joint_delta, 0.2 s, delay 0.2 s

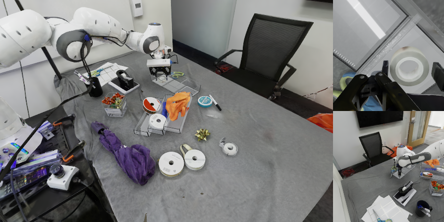R joints 4 74 12 -50 -14 125 -36, 778 131 16, 4 0 -100, -75 66 -3, 65. Camera 269 -714 629, 39 62 -68, 82 -57 -6

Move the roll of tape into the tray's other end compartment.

R499503501510498498500499
